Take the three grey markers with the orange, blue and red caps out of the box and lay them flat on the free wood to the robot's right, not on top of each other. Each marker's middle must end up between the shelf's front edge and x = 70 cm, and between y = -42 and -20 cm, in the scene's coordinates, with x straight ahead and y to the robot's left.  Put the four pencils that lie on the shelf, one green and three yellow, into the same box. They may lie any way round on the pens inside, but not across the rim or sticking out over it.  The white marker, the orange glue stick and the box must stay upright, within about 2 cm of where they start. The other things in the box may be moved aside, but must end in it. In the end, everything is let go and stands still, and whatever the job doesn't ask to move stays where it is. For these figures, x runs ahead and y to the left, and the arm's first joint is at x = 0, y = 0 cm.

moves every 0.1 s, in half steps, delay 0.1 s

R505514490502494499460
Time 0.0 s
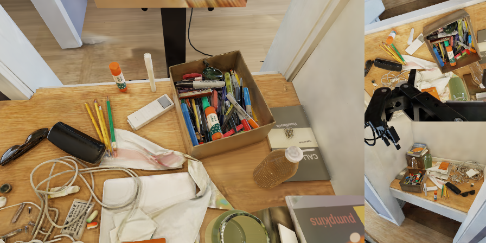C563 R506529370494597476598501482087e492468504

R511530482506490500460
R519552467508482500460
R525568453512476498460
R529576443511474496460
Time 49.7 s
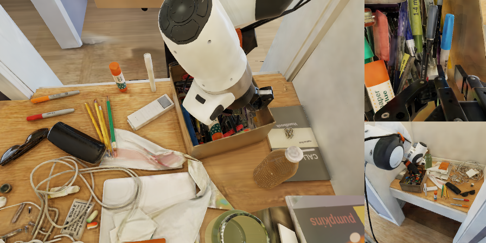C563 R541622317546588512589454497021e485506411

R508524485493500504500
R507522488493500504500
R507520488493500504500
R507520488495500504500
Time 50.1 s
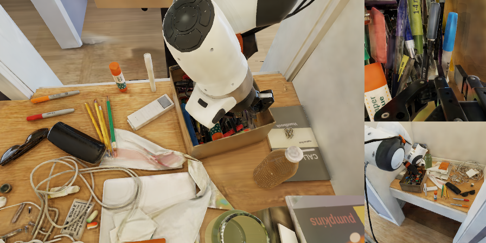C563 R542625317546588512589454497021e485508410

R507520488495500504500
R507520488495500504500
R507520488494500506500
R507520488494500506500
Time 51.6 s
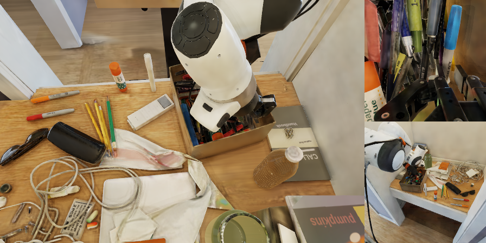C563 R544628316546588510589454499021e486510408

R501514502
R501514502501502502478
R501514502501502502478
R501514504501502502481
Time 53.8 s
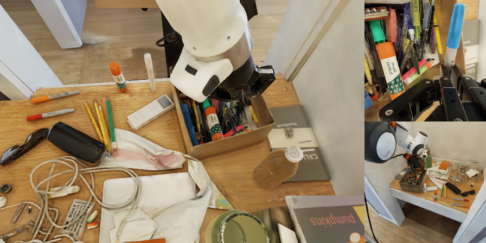C563 R534604315543590507590457500010e484496417

R496474535507502496490
R495474533507502496490
R495472531507502496490
R493472525
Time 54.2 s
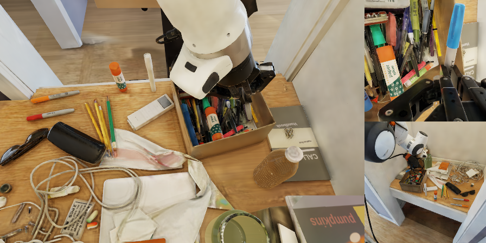C563 R535604317544589509590456500010e483495418

R493478519
R497486511
R500496506
R502504501
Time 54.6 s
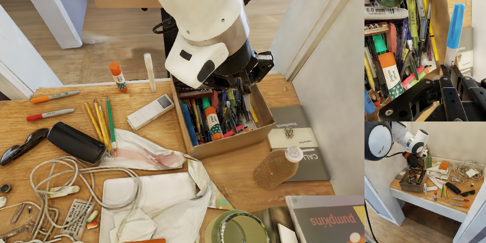C563 R533600320545589510589455498010e482493420

R503506497
R502504493
R501504491
R501502491
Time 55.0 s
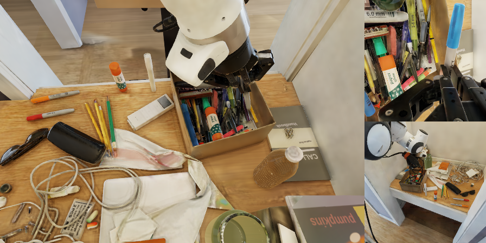C563 R534600320545589510589455498010e483492421

R501502491
R501502491
R501502491
R501502491
R501504491
R502504493
R502504493
R501504496
hold
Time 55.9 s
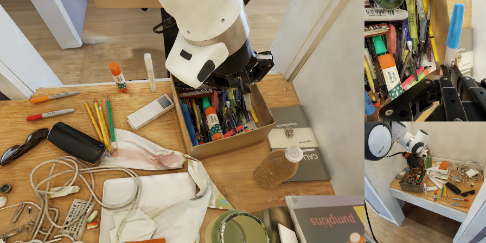C563 R534600320545589510589455498010e482493420

hold
hold
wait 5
R480500502499506504490
R461500504498512507490
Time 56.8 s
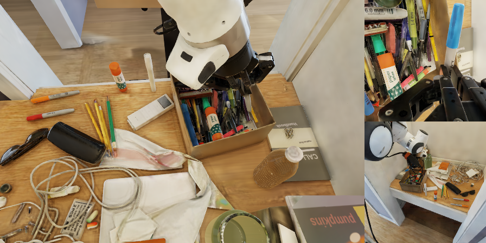C563 R534601319545589510589455498010e482493420

R435498507500518513490
R413498516501524516490
R401494524501528518490
R394490530502528520490
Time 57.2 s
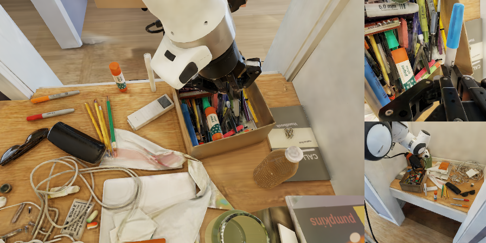C563 R526602317543590506590458491010e482492421

R393488533503528522490
R392490535503528522490
R394492535503528522490
R394492537503530522490
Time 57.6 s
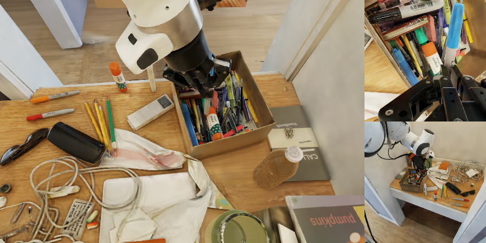C563 R512601318536593501591465477010e481488425

R394494537503530522490
R396492536503528522490
R396492536503528522490
R397492534503528522490
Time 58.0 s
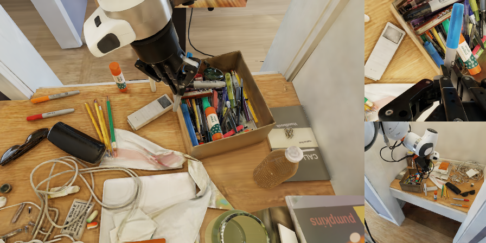C563 R497601319527596497589473464010e480485428

R397492534503530522490
R399494533503530522490
R401494533502528520490
R403494532502528520490
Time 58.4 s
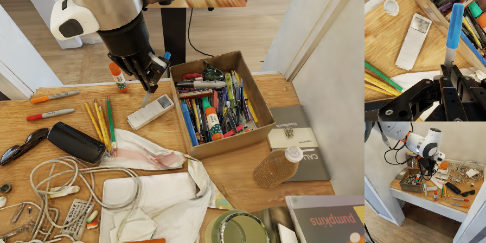C563 R483600320519598494586481452010e479483430

R403496532502528520490
R403496532502528520490
R405502531502528520490
R407506531502528520490
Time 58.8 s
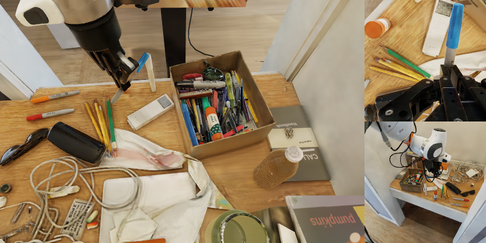C563 R467601322509599493578489439010e478483432

R409512530502528520490
R410516528504528520490
R411524525504526520490
R411532523503526518490
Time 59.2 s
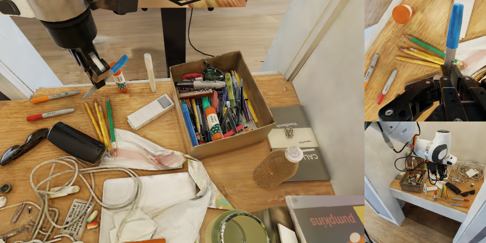C563 R452602324499600493569496428010e477483432

R412542519501524518490
R413548516501524518490
R413552516503524518490
R414552514503524518490
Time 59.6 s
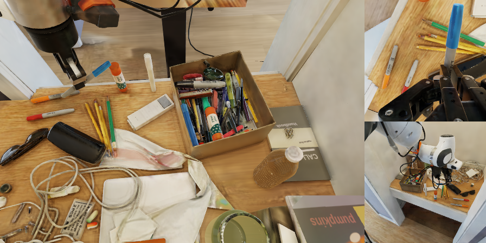C563 R439607326491599494560501420010e475485430

R413550510503524516490
R412548506503522516490
R411548504503522518490
R411548502501522518490
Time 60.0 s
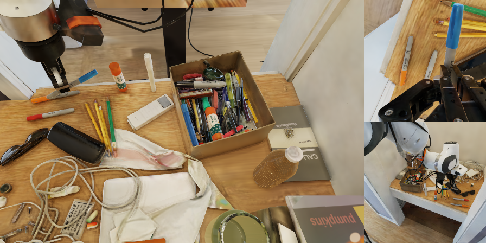C563 R427614328484599496549505413010e474489426

R411550502501524518490
R411550504503524518490
R411554504503522518490
R417554503503520518490
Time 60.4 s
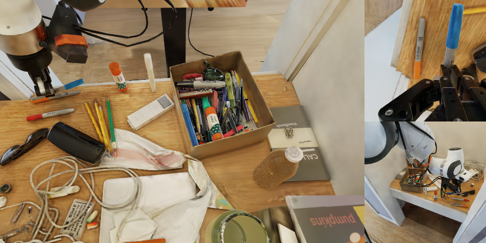C563 R415620330477597499538508408010e472494421

R437544500502514514490
R452544500502510512490
R464542499503508510490
R469540501502508508490
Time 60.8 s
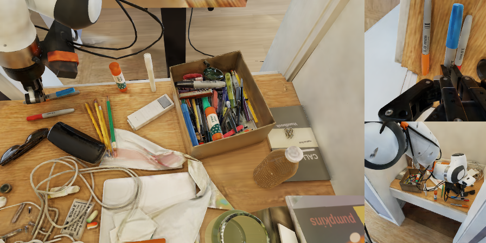C563 R407626330472596501531510405010e471500417

R471538501502506508490
R476534503502504508490
R482530503502502506490
R486526502
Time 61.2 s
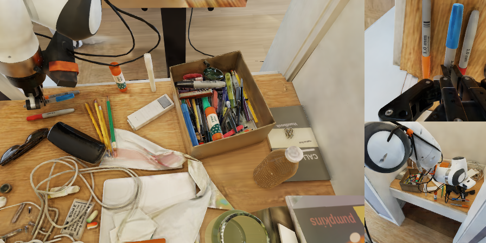C563 R404632330470595503528511405010e470505414

R489522504
R489522504
R489522505
R489518505
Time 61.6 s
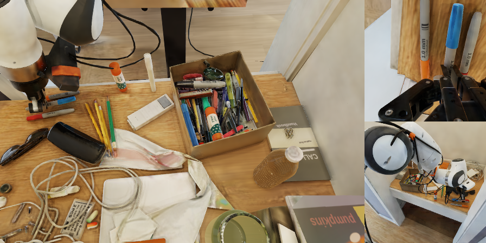C563 R404635329470595503527511405010e470507413

R489514505
R489510505
R489506505
R489504505
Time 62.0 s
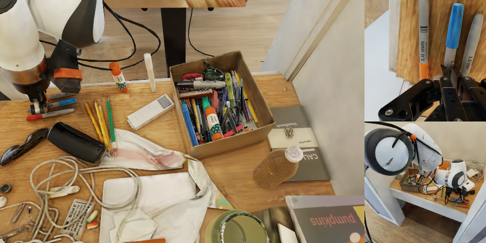C563 R404637329470595503527511405010e470508412

R490504507
R490504507
R493504504
R497502503
hold
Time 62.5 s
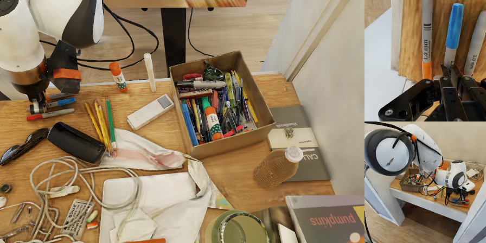C563 R402637330469595503527512404010e469508412

hold
hold
R500500500500500500514
R500500500500500500512
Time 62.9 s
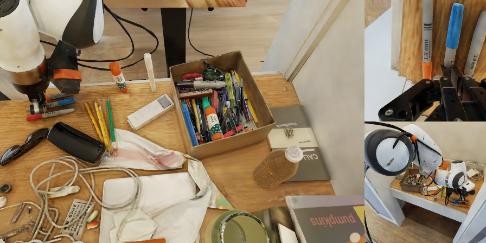C563 R402637330468595504527513405010e469508412

R500500500500500500512
hold
hold
hold
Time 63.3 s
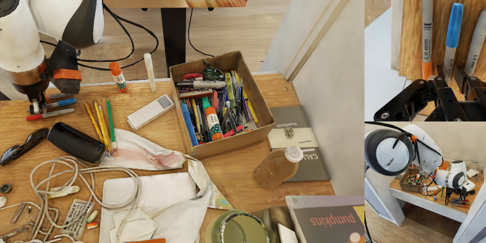C563 R402637330468595503527513405022e469508412

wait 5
R502480499
R504460501499496498500
R520442502503482495500
R533428506506470492500
R552436513511458488500
R564448524512452486500
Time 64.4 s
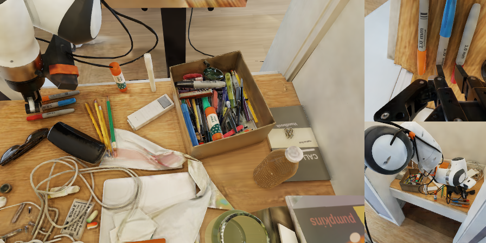C563 R403631327468595500535512407022e469505414

R570462531514448485500
R571472533516446485500
R571476533514446485500
R568478531514444485500
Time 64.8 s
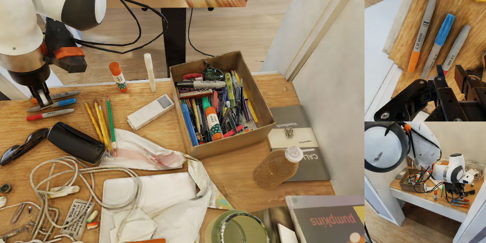C563 R410627327472596498555514417022e469500417

R568478529515444487500
R566478530515444487500
R566478530515444487500
R564478531515446487500
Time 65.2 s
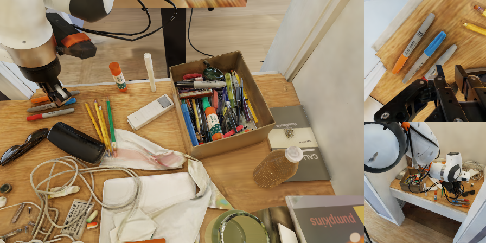C563 R419626327479598496578514439022e468497420

R564476531515446487500
R562476531515444487500
R562476533515444487500
R562476533515444487500
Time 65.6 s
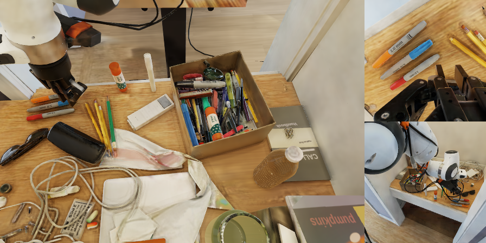C563 R427625327485599496592512462022e467495422

R562478533515444487500
R562478531515444487500
R562478531515446487500
R557478530513452488500
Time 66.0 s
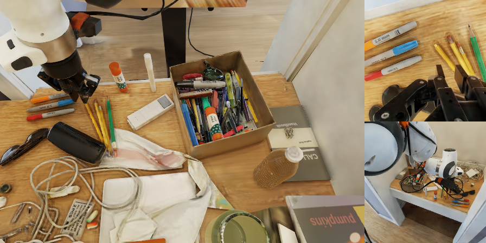C563 R434624328490600498599509486022e466493424

R547480530512460490500
R540482529510466491500
R536482529510472491500
R532482528508474491500
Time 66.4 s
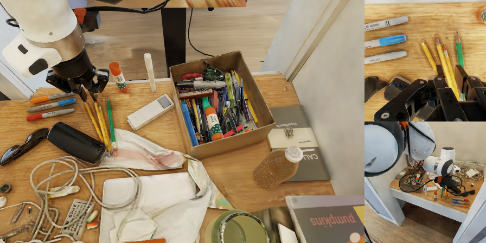C563 R441623328494600500599506509022e465493425

R532482528508476493500
R527482525508482493500
R527484527508482493500
R527482525508480493500
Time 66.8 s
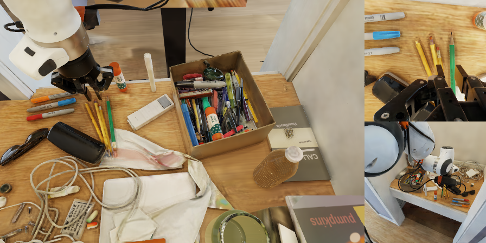C563 R444623329496600502598504519022e465492425

R522484525506484494500
R518484524506488494500
R513484523505492494500
R511484522505496496500
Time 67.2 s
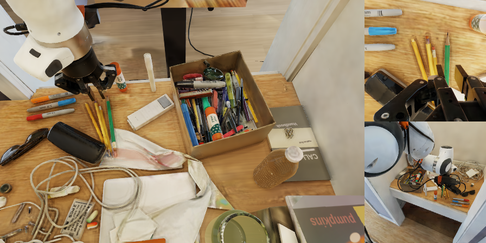C563 R446622329497600503597502525022e465492425

R511484522505496496500
R513484521505496496500
R512486519503498497500
R511490515
